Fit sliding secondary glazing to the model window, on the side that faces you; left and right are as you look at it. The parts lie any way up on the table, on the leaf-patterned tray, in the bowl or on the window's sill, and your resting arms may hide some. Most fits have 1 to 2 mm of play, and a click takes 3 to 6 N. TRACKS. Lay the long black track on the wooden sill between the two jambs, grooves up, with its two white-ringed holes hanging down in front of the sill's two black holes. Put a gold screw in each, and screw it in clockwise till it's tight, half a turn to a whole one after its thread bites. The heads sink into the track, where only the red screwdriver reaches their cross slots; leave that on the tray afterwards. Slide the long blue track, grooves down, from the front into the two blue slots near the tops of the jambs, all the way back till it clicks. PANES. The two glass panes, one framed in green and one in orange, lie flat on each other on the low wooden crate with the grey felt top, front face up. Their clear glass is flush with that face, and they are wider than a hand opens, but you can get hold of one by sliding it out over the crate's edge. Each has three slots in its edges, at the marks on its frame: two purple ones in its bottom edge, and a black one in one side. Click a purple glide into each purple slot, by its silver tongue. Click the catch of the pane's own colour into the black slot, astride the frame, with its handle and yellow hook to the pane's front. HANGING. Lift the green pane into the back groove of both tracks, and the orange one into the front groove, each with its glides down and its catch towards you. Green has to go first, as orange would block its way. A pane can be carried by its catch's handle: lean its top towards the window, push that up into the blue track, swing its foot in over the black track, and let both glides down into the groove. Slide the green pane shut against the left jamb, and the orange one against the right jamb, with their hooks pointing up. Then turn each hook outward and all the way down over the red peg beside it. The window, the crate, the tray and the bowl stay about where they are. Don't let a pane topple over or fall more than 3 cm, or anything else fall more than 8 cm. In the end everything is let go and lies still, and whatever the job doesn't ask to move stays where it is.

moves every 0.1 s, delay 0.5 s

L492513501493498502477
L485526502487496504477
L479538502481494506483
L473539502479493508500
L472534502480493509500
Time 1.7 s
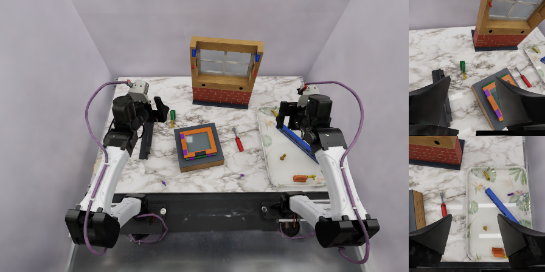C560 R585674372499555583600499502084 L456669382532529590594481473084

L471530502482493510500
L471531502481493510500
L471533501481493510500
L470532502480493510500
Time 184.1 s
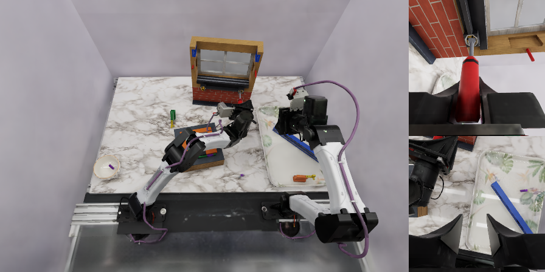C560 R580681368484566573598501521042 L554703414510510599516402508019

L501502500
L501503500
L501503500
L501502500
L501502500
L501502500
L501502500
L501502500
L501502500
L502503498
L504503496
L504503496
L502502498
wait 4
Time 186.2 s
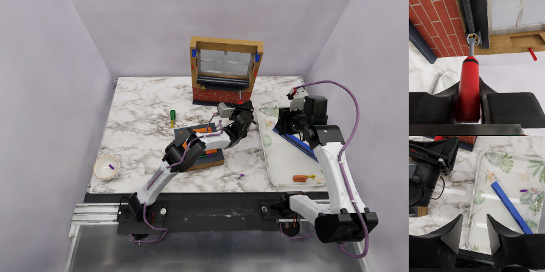C560 R580681368484566573598501521042 L554704414510510599517402509019

L500498501
L500498501
L500498501
hold
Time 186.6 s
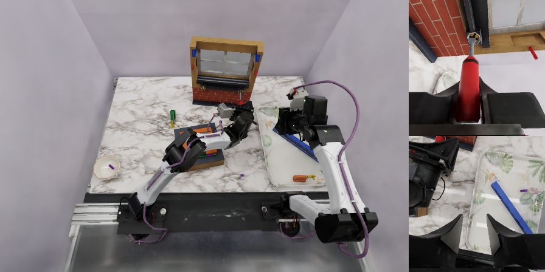C560 R580681368484566573598501521042 L554704413509510599517402509019

hold
hold
L499499503
L499499505
L500499504
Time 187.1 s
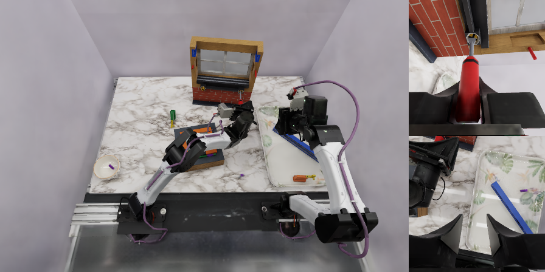C560 R580681368484566573598501521042 L554704414509510599517402508019

L501502502
L500504501
L500505501
L500505501
L500505501
L500504500
L500503500
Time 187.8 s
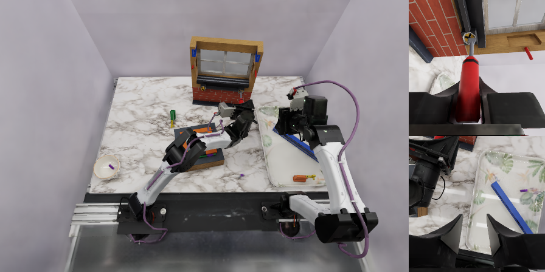C560 R580681368484566573598501521042 L555702414509509599515401508019

hold
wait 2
L499501501
L498502501
L497502501
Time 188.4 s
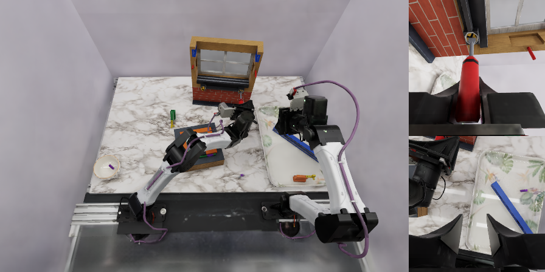C560 R580681368484566573598501521042 L555703414509510599516402508019

L497502501
L497502501
L497502501
L498502501
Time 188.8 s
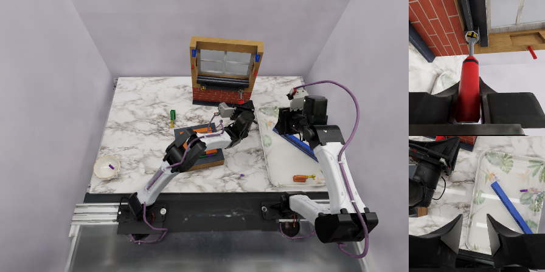C560 R580681368484566573598501521042 L555704414510510599517402508019

L498502500
L498502500
L499502500
L499502500
L498502500
L499502500
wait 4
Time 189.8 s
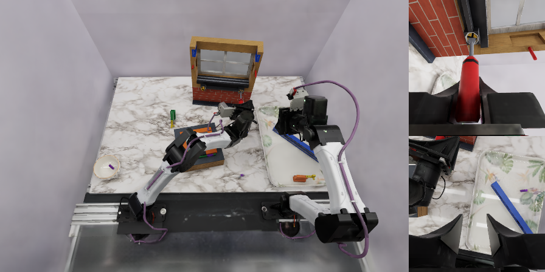C560 R580681368484566573598501521042 L555704414510510599516402508019

L500501500501501507490
L499504501501501515490
L499506502502502521490
L499507503502502524490
L498507503502502526490
L498507504503502527490
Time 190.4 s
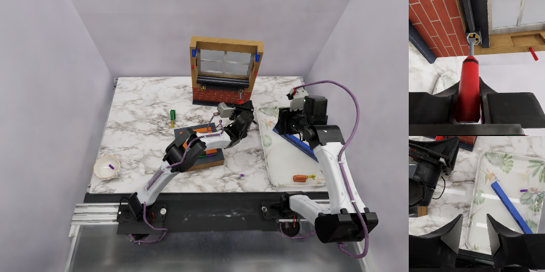C560 R580682368484566573598501521042 L554704414510510599517402508019

L498505504503503527490
L498505504503502528490
L500501504501501513490
L502496505500500499490
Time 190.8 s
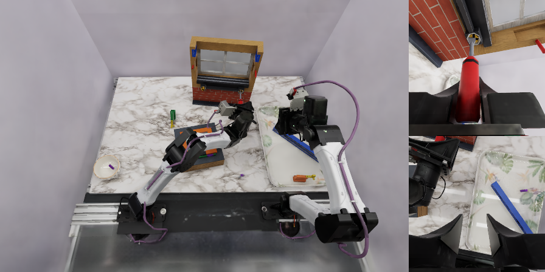C560 R580682368484566573598501521042 L554706414510510599534406506019

L503493504499499487490
L504491504498498480490
L504489504498497475490
L504489505497497472490
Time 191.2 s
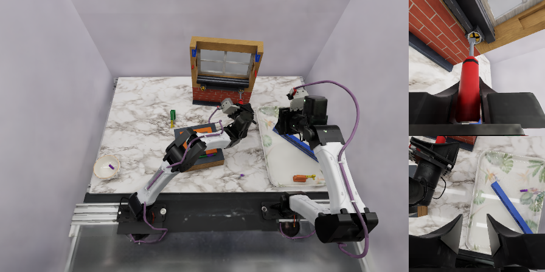C560 R580682368484566573598501521042 L553709414510510599556417503019

L502492505499498485490
L501497505500500499490
L500500504501501512490
L499502504502501519490
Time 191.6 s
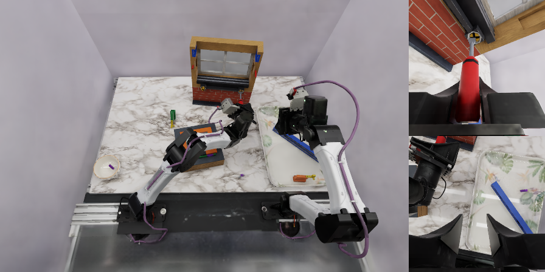C560 R580682368484566573598501521042 L553708414510510599551414504019

L497503505502502523490
L497504505503502526490
L497504505503502527490
L497504506503502527490
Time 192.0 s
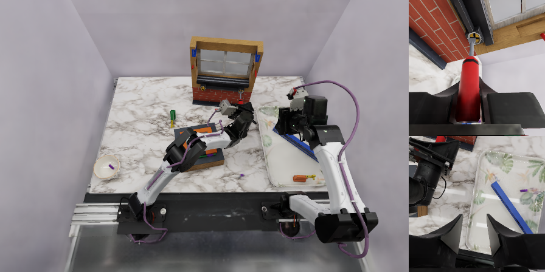C560 R580682368484566573598501521042 L554707414510510599541409505019

L496504507503502527490
L496504507502502528490
L496503506502502528490
L496503505502502528490
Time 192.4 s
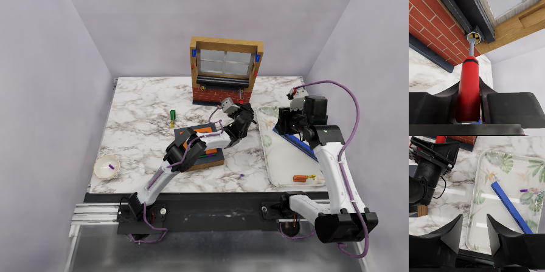C560 R580682368484566573598501521042 L553709415510510599558419502019

L495503504502503528490
L495503503502503529490
L497502503501503521490
L499501503500502514490
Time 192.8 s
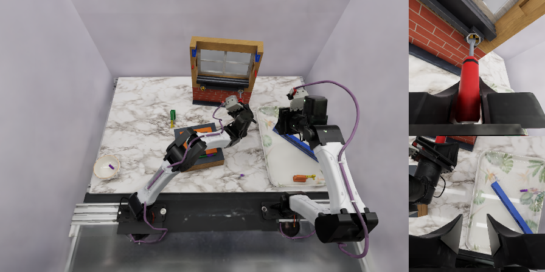C560 R580682368484566573598501521042 L551710416509510599577436499019

L501499503500502507490
L502499504500502504490
L500500500500500500490
L500500500500500500490
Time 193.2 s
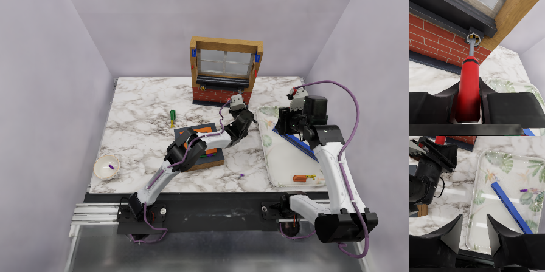C560 R580682368484566573598501521042 L549711416508509599590457497019

hold
hold
hold
hold
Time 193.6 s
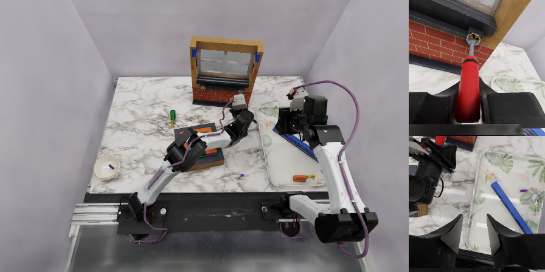C560 R580682368484566573598501521042 L549712416508509599594465496019

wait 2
L498501501501501508490
L496502502501501516490
L493503502502502523490
L492503502502502527490
L492503502502502530490
L492502502502503531490
L491502502502503532490
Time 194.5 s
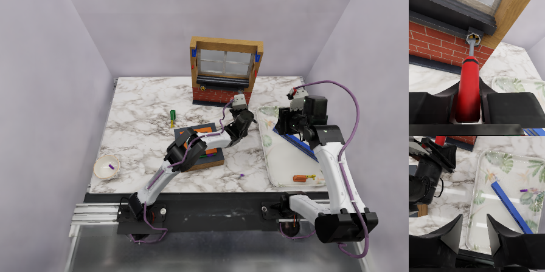C560 R580682368484566573598501521042 L548712416508509599594467495019

L491501502502503532490
L492501502502503532490
L492501502502503532490
L492500502502503532490
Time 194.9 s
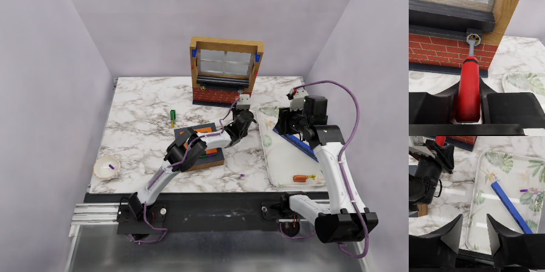C560 R580682368484566573598501521042 L546712416508509599599490493019

L492500502502503533490
L493500502502503533490
L493499502502503533490
L494499502502503533490
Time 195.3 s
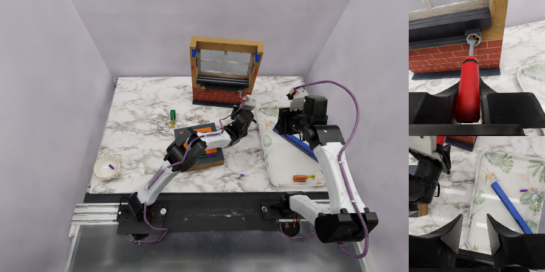C560 R580682368484566573598501521042 L544712417508509599598518491019

L494499502502503532490
L494499502502503532490
L494498502502503532490
L494497502502503532490
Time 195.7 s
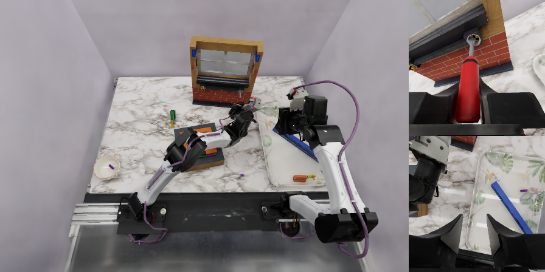C560 R580682368484566573598501521042 L541711417508508599588545490019

L494496502502502532490
L494495502502502532490
L494494502502502532490
L495494502502502532490
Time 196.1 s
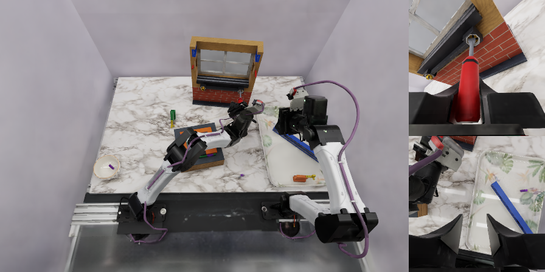C560 R580682368484566573598501521042 L540710417508508599571569488019

L496493502502502532490
L496493502502502532490
L497493502502501532490
L498492502502501532490
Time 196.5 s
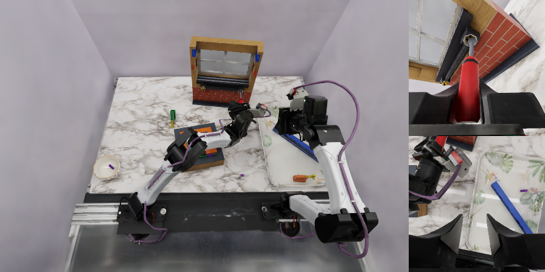C560 R580682368484566573598501521042 L538708418509508599548587488019

L498493502502502532490
L499493502502502532490
L500493502502502532490
L500493502502502532490
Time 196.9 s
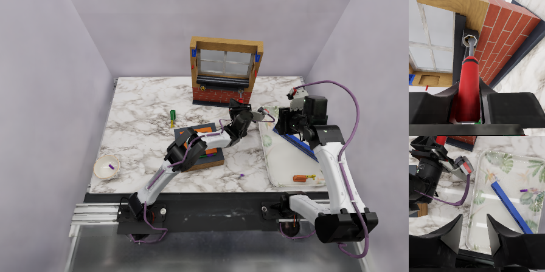C560 R580682368484566573598501521042 L537706418510508599521597490019

L501494501502501532490
L502494501502501532490
L502494501502502532490
L502496501501501524490
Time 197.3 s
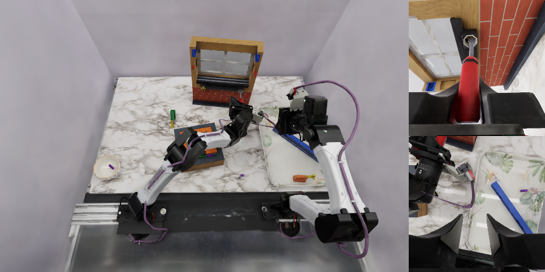C560 R580682368484566573598501521042 L537703419509508599493599493019

L502499501500501515490
L501501501500500508490
L500502501499500505490
L500503501499500503490
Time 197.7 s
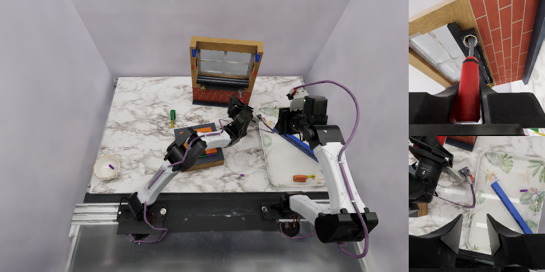C560 R580682368484566573598501521042 L537701419509508599465594496019

L500503501
L500503501
L499503501
L499503501
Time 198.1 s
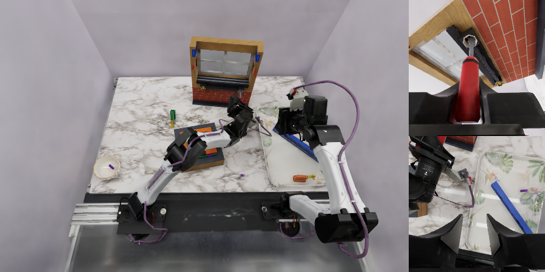C560 R580682368484566573598501521042 L538700419509508599451587498019

L500503501
L500503501
L500503498499500499490
L501503495499500497490
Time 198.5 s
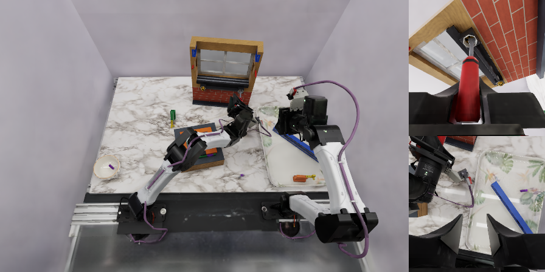C560 R580682368484566573598501521042 L538699419509508599450587498019

L501503494499500496490
L500503491499500494490
L500503489499500492490
L500503489499500493490
L501503489499501494490
L501502490499501496490
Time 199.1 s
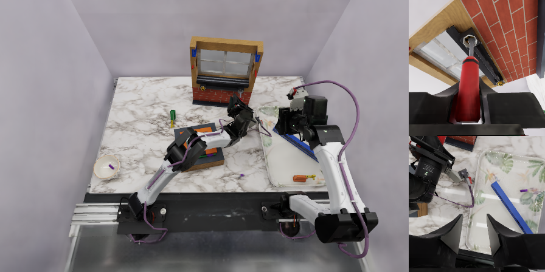C560 R580682368484566573598501521042 L538699419509508599450587497019

L501502490499501497490
L502501490
L502501490
L501501492
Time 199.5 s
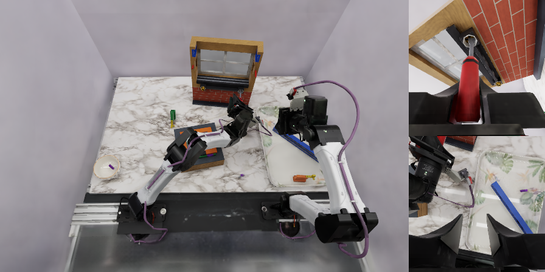C560 R580682368484566573598501521042 L537700419509508599454589497019

L500501494
L500500496
L501500497
L501500498
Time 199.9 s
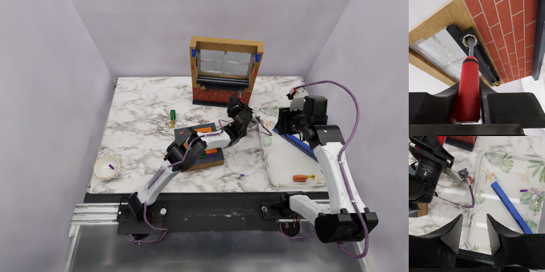C560 R580682368484566573598501521042 L537700419509507599456590498019

hold
hold
hold
hold
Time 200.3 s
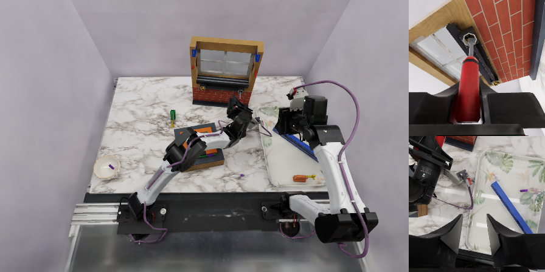C560 R580682368484566573598501521042 L537700417510508599457590497019

hold
L499501501500499492490
L498499503501499481490
L498495503502498471490
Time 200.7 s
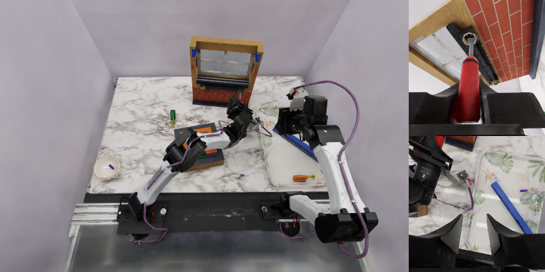C560 R580682368484566573598501521042 L537700417509508599457590497019

L498495503502497466490
L499496503502497464490
L499496504502497463490
L501496504502497462490
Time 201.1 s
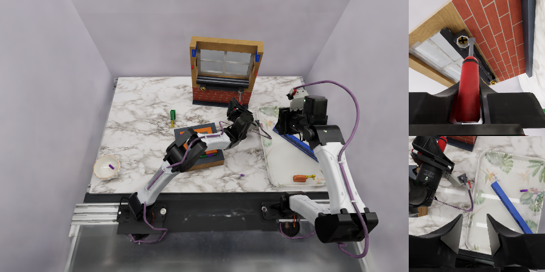C560 R580682368484566573598501521042 L537704416509512599455589493019

L501496504502497462490
L503496504502497462490
L503495504502497462490
L505495504502497461490
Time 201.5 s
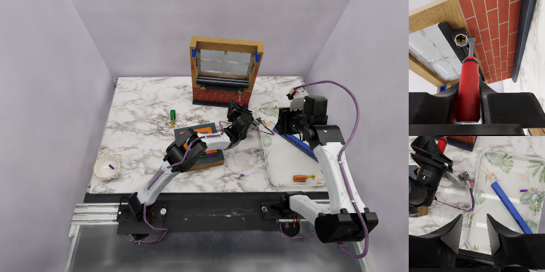C560 R580682368484566573598501521042 L536706416509513599476597490019

L505495504502497461490
L506494504502497461490
L507493505502497461490
L508492505502497461490
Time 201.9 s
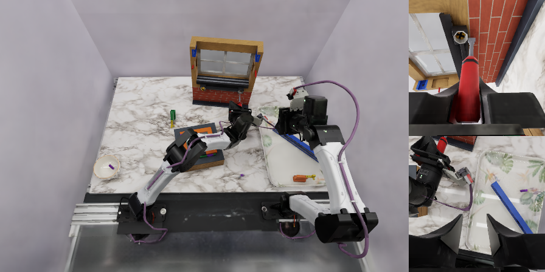C560 R580682368484566573598501521042 L536708415508513599504599487019

L509492505502497461490
L510491505502497461490
L511489505503497461490
L512488505503497461490
